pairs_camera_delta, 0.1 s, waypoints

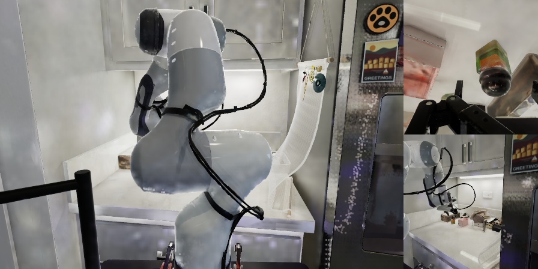R -227 94 1127, -6 78 62, -99 3 -13, 82. Camera 414, 0 -98 -21

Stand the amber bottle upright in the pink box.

position x=-6 y=+21 z=+25 rotation rx=+1.1 ry=+0.8 rz=+0.2 grip=-1
